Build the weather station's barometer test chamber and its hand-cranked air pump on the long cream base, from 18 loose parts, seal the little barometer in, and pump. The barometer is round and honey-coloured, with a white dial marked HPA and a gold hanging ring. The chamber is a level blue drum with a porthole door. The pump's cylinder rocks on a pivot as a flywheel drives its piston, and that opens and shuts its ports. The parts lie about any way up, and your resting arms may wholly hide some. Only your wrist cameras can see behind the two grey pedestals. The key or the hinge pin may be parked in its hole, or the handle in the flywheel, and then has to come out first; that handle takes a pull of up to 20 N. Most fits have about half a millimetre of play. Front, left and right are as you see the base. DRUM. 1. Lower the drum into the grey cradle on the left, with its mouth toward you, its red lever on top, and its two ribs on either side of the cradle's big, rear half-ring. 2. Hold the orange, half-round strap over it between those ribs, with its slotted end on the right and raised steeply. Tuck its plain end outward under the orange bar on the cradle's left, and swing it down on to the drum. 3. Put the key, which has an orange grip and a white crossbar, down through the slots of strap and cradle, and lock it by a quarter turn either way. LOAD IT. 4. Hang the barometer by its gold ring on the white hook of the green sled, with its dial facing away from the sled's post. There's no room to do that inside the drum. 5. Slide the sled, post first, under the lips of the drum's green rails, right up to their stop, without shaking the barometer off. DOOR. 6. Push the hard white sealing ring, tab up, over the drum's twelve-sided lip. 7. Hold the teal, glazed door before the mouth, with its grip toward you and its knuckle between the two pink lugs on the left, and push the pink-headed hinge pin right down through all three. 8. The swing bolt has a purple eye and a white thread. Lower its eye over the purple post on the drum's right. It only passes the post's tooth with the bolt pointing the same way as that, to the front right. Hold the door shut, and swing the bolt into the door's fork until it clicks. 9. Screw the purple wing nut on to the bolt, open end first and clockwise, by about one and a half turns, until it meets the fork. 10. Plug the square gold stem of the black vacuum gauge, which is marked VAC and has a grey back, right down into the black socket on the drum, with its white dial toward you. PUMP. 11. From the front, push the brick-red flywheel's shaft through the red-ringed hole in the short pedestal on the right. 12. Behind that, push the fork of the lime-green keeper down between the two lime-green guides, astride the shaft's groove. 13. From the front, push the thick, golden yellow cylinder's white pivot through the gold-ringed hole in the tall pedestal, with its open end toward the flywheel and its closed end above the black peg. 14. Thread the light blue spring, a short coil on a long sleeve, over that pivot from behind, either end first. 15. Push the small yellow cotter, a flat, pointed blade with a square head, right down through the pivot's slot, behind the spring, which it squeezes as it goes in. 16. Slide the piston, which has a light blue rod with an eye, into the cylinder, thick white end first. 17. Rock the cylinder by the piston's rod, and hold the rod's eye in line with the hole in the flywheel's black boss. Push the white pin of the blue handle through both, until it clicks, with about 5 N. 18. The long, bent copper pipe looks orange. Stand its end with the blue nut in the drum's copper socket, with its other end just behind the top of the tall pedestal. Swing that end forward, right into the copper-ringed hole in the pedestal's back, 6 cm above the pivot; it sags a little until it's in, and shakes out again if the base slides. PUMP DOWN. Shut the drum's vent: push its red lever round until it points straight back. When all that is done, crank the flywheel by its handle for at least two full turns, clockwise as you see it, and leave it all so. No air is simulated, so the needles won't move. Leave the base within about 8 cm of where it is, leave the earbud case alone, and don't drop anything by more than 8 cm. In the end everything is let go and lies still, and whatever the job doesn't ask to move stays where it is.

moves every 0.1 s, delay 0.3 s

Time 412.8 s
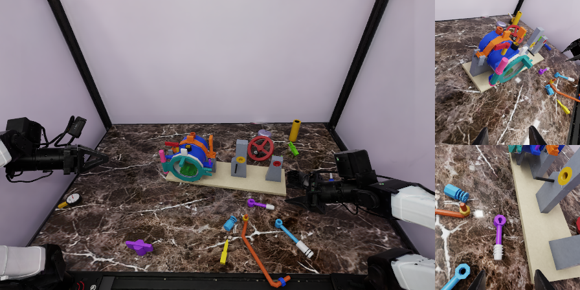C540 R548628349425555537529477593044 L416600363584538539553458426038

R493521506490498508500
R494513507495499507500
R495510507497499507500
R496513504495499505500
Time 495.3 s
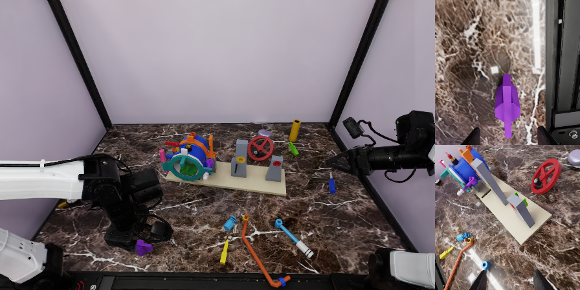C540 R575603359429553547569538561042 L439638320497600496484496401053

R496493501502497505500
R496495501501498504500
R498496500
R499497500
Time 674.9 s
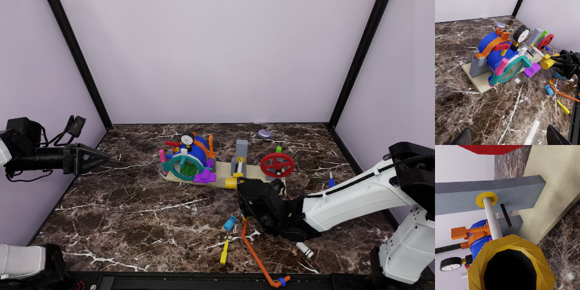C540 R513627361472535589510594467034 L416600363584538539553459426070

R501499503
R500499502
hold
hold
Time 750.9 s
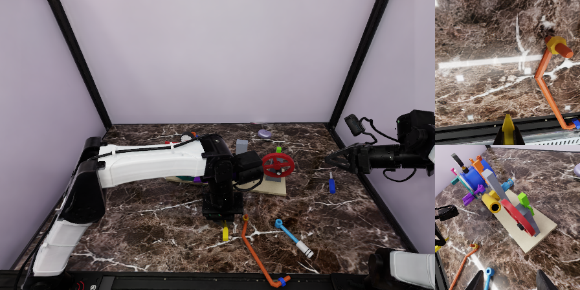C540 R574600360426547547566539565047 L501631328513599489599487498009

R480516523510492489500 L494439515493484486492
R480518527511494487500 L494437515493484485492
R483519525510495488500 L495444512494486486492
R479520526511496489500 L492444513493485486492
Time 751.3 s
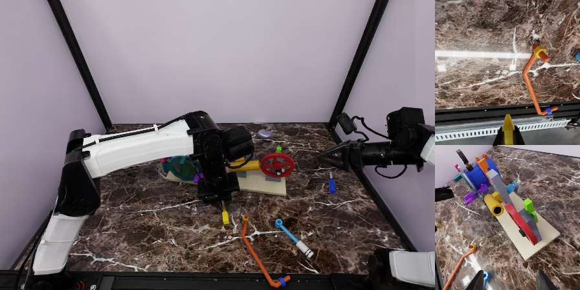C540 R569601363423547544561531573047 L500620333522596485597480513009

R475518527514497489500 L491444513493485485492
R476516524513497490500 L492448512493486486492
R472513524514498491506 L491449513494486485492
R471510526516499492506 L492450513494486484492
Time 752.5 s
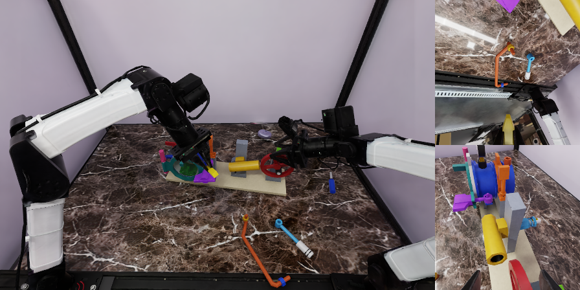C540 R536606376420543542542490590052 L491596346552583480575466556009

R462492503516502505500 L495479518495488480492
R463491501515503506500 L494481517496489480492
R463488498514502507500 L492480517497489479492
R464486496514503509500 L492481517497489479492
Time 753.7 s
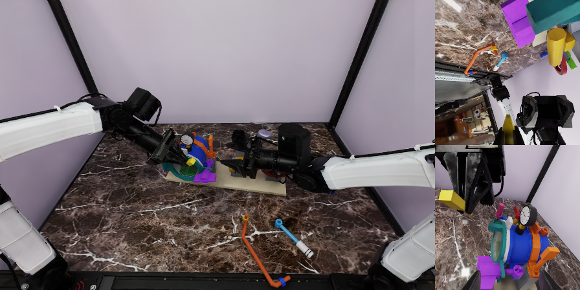C540 R498598364408513537531466589052 L475601356580559489537465586009

R491487493504505511500 L504480503503501493492
R494490495503505509500 L504480503503501493492
R496492495502505508500 L503482503504501493492
R497493495502505507500 L502484504504500495492
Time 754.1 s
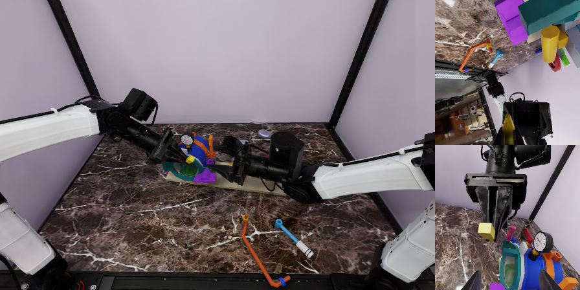C540 R490594357406501534532464588052 L476600357582556489536463586009

R498496497501505506500 L501488504503500496492
R498498498501505505500 L501493503
R499499499500505505500 L501497502
R499499499500505505500 L501499502
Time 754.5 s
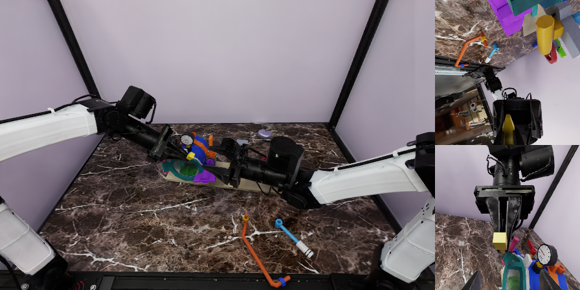C540 R488591353406495533532464587052 L477596357585552490535459585009

R499500499500505504500
R501500502500505503500
R502501504500505502500
R503502505499506502500 L500503500
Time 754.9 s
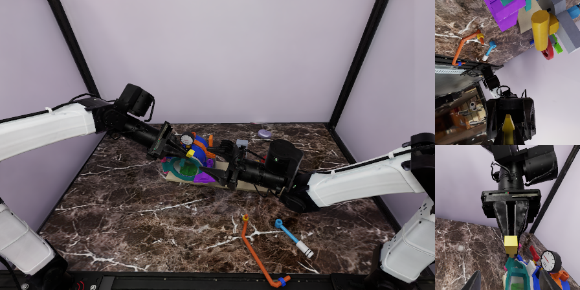C540 R486590351406492532533464587052 L477595357586551490534458584009

R503503506499506502500 L500503500
R503503506499506502500 L500503500
R503504505499505501500 L500503500
R503504504499505501500 L500503500
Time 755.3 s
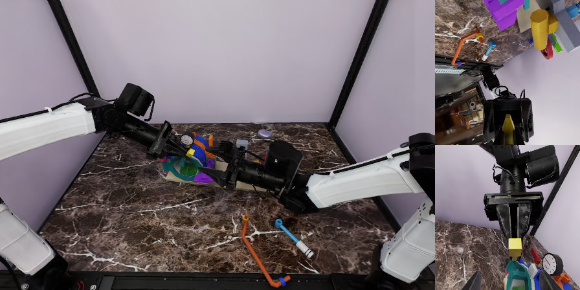C540 R486590351406491532533464587052 L477595357586551490534458584009

R502502503499503501500 L500503500
R501500502 L500502500
L500502500
L500502500
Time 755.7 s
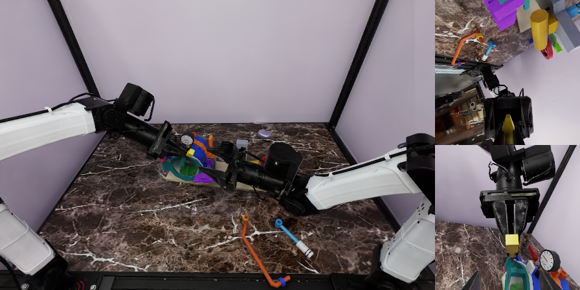C540 R487591352407490536537465586052 L477595357586551490534458584009

L500502500
L500502500
L500502500
R496502501500499497500 L500502500
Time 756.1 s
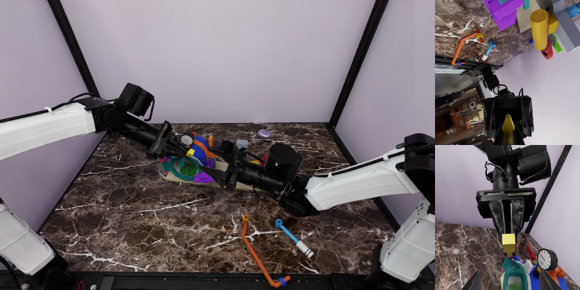C540 R487591352408490537538465586052 L477595357586551490534458584009

R492504502500498495500 L500502500
R489502505501498495500 L500502500
R487498507502498495500 L500502500
R484492507503498497500 L500502500
R485490506503498498500 L500502500
R485491505503499499500 L500502500
R486494503503499499500
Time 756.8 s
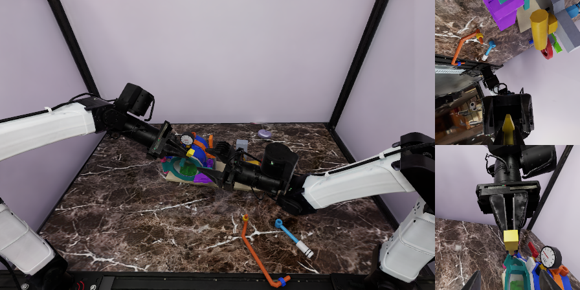C540 R484592354407493537537465586052 L477595357586551490534458584009

R486494502503499499500
R489493501
R490490502
R490490503
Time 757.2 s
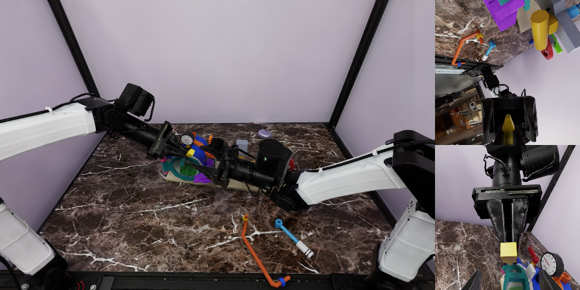C540 R481592355407494536536465586052 L477595357586551490534458584009

R490491503
R492493502
R494494501
R495493501
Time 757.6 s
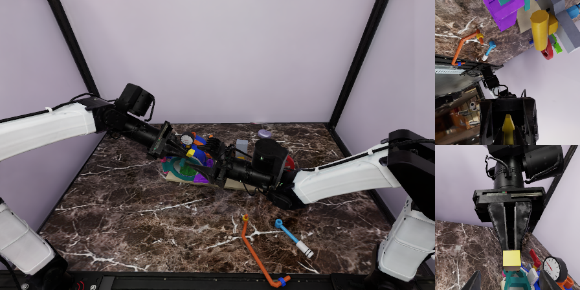C540 R479591355407493535536464586052 L477595357586551490534458584009

R495493501
R495492501
R496493501
R498497500
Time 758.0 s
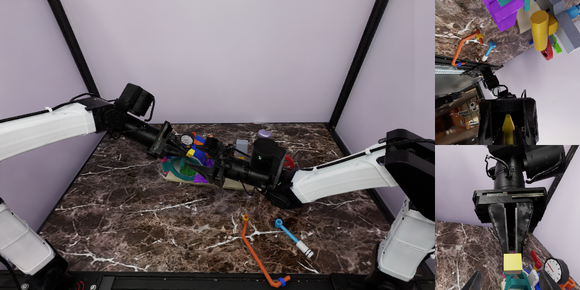C540 R479591355407493535535464586052 L477595358586551491534458584009

hold
hold
hold
hold
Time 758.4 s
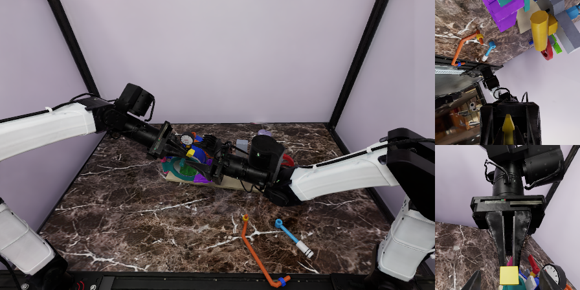C540 R478589356407493535535462586052 L477595358586551491534458584009

hold
R500499500500499501460
R500499500500499501460
R500499500500500501461
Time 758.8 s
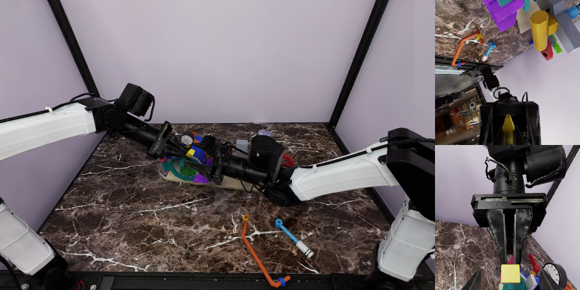C540 R478590356407494535535462586052 L477595358586551491534458584009

R500499500500500501487
R501499500500500501488
R501499500500500501489
R501499500500500501489
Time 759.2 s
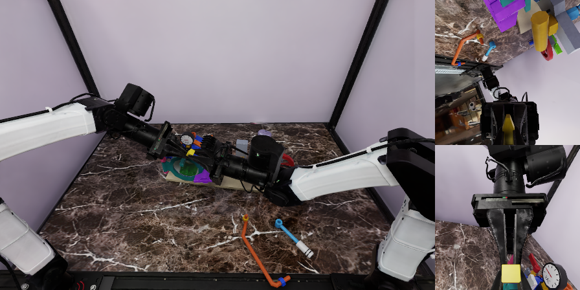C540 R478590356407494535535462586013 L477595357585551491534459585009

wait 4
L500500500501500500516
L500500500501500500516
L500500500501500500514
hold
R500504500
R500504500
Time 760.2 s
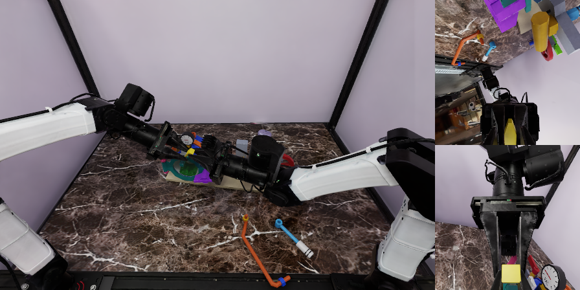C540 R478588356407491535536462585013 L477595357585551491534459585023

R500504500 L495498499499500500500
R500504500 L491497497498501501500
R500504500 L489495496
R500504500 L487492497
R500504500 L486487499
R500503501 L486484499
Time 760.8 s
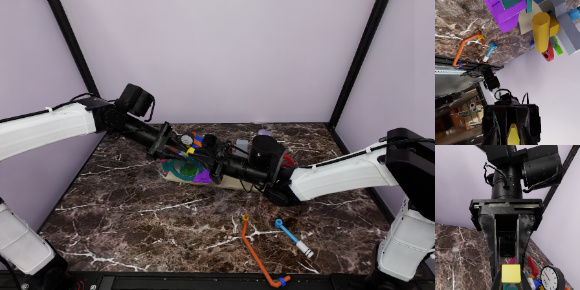C540 R478588356407491535536462585013 L476596357585552490535460585023

R500502501 L487480499
L488479500501501496500
L489477500502501496500
L489476500502501495500
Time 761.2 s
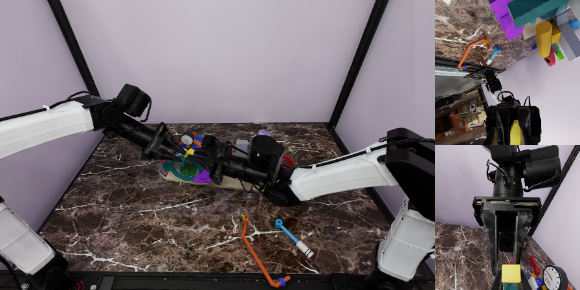C540 R478589355406492534534462586013 L472596358583555490535462586023

L492477498502501495500
L495478497502502495500
L498480495501502495500
L498480495501502495500
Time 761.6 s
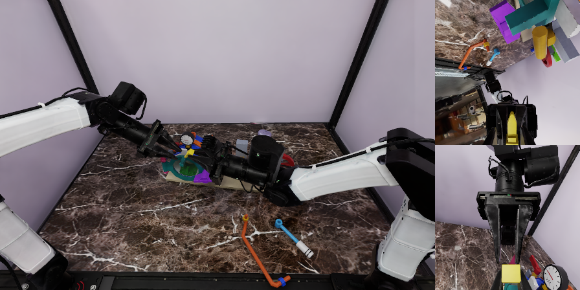C540 R478589355406493534534462586013 L469595360583555492534461585023

L499480495501501495500
L499480496501501495500
L499482496501501496500
L499486497501501497500
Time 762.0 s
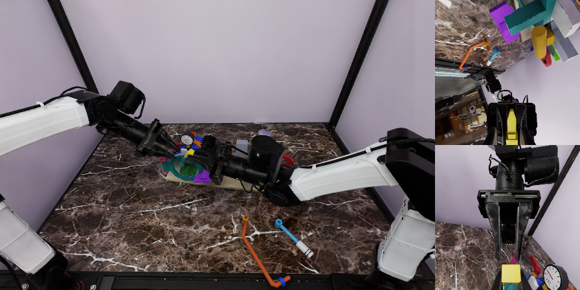C540 R478589355406493534534462586013 L469595359583555491535461585023

L500494498
hold
L500503500
L500503501
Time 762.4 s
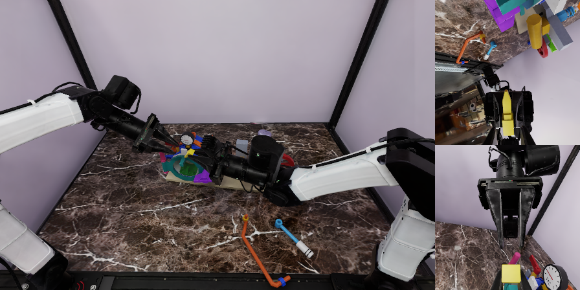C540 R478589355406493534535462586013 L469589358585551491534458584023

L500503501
L500503501
L500503501
L500503501
L500503501
L500503501
L500503501
L492504505507502499500
L484504508514504498500
L476505510520506497500
L474506506523508497500
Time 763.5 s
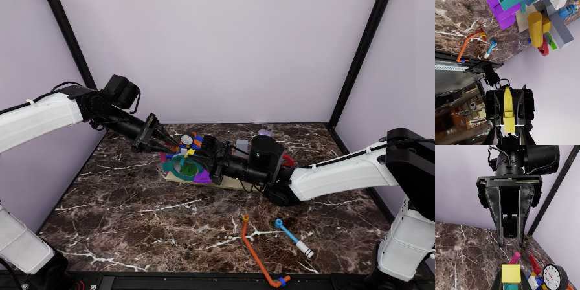C540 R478589355406493534535462586013 L468589358585551491535457584023

R497493512499501496490 L475503502526510497500
R493485525499502492490 L476501500527511497500
R492483525499502493490 L484500498521509497500
R493476530499502491490 L483502498521509497500
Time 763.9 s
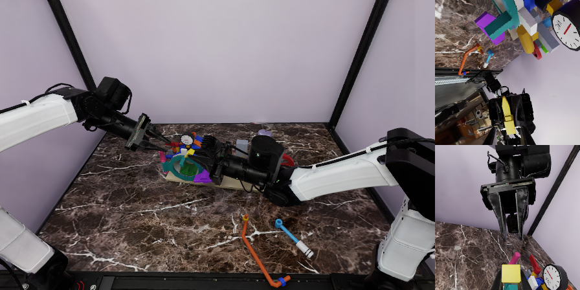C540 R478590355406494534534463586013 L460591363586551497536442573023

R495482530497501487490 L482504498522509498500
R497486535496501483490 L478504499525509498500
R500487539495500482490 L477502500528510498500
R506499540493500479490 L478502499529510499500
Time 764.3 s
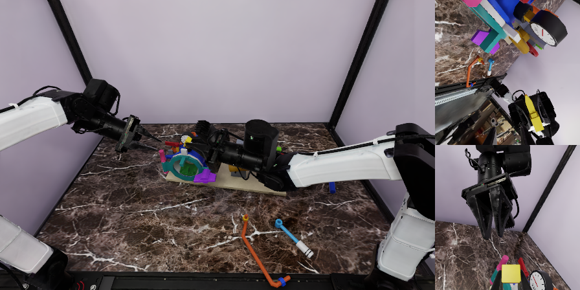C540 R475582366408502539535461585013 L453592365587549502540427555023

R509510540490499477490 L479502498530511499500
R514518538488499476490 L479503497529510500500
R518522535487498476490 L480503497529510500500
R515519521489497482490 L487502497523509500500
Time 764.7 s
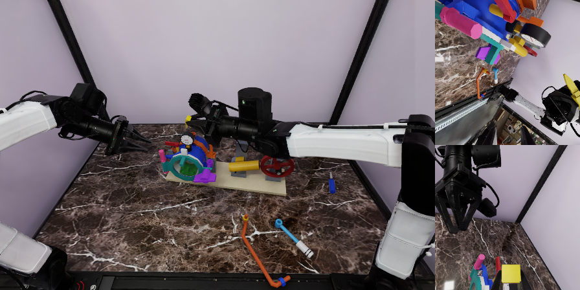C540 R477577379411515542533459585013 L446593366587548508542417536023

R519520518489496483490 L488502497522508500500
R522520516488496484490 L488502497522508500500
R520513515490496487490 L489503497519507500500
R526514516489497488490 L488502497520507500500
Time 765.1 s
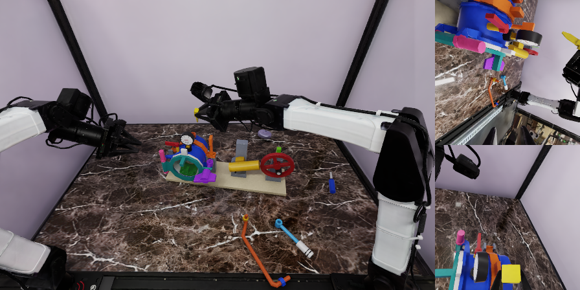C540 R482582391417536542528463589013 L440594366588546513545412514023

R531517513487496487490 L489501497521507501500
R528515510487496489490 L489503496519506501500
R531518508486496490490 L489502495520506501500
R534524504485496490490 L490502495521506501500
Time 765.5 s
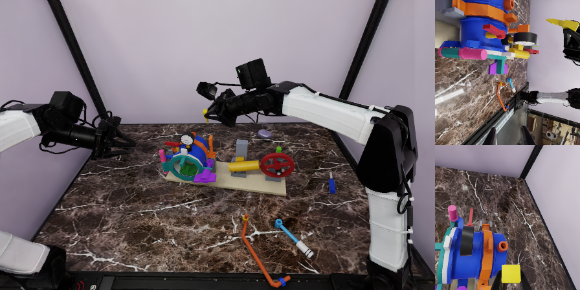C540 R490587400423552537524469592013 L435595366588545518546412495023

R533524501484495491490 L490502496520506502500
R532527500485495493490 L489503497521506502500
R531529497485495494490 L489502497521506502500
R528530494486495495490 L489504496520506502500
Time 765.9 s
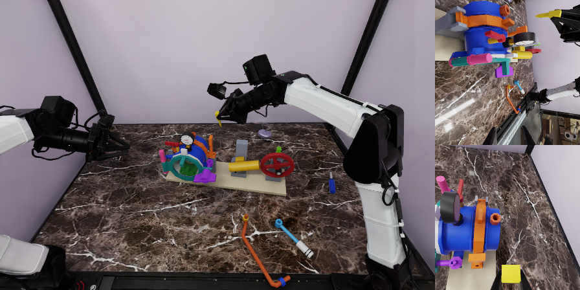C540 R501595405429564531522479595013 L430596366587544522548415478023

R525531493487496497490 L490503495521506503500
R521530492488496498490 L491502495521507503500
R518528491489496500490 L492503495520506503500
R512519491491496501490 L495502496515505502500
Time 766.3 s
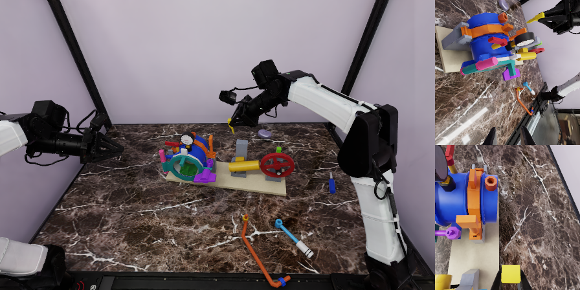C540 R510605407434571523521489597013 L426597366586543527550422463023

R505510491493496502490 L493504495517505503500
R500503491495496502490 L491503495520505504500
R498501490496496502490 L492504495517505503500
R497500491496496503490 L493503495518505503500
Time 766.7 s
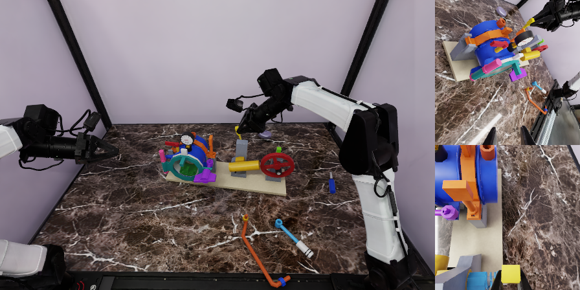C540 R515610407435574519521494597013 L423598365586542530552430451023

R497499491496497503490 L494503495517505503500
R498499492497497502490 L493504494516505503500
R499500495498498501490 L495502495514504503500
R500501497 L497502495513504503500
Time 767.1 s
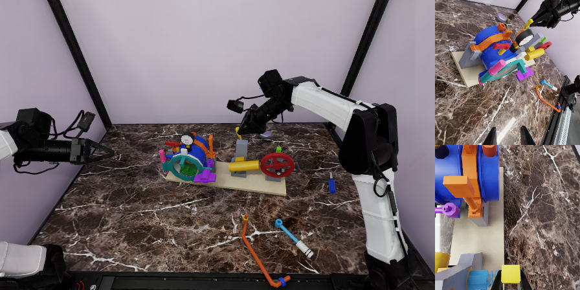C540 R515611405434573517520495598013 L420599365585541535553441440023

L497504493512504502500
L496504493513504503500
L497503495511503502500
L500503496507503500500
